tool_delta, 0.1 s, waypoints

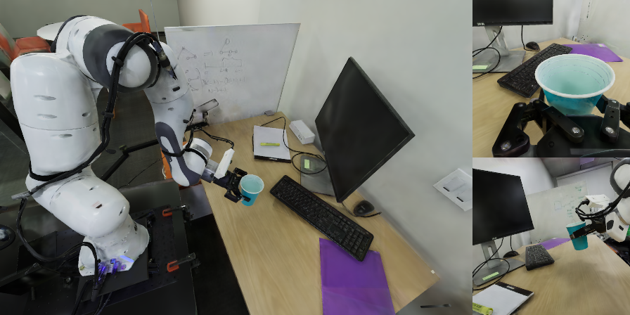R 110 680 429, 91 33 -25, -26 1 -96, 82. Camera 800, 5 74 67, 100 -7 0

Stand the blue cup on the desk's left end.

R490462456516503494501
